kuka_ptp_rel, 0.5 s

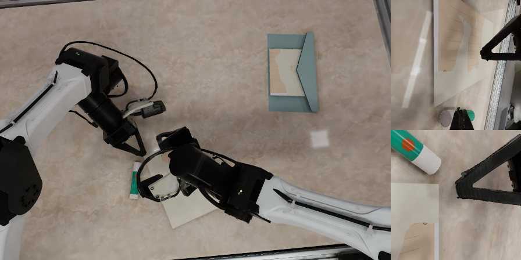R joints 61 116 73 -1 7 -62, 280 53 71, 46 56 -69, 69 27 68, 91. L joints -25 147 120 -94 47 48, 299 123 45, -63 -50 -59, -55 -25 80, 0. Camera 156 -6 752, 25 0 -97, -9 -100 -2

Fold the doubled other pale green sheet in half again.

R: PTP_REL {A1 3.57, A2 4.47, A3 14.48, A4 -29.59, A5 -2.06, A6 9.44}
R: GRIP(90.4)
L: PTP_REL {A1 -1.86, A2 -0.60, A3 -5.30, A4 6.27, A5 1.06, A6 -3.12}
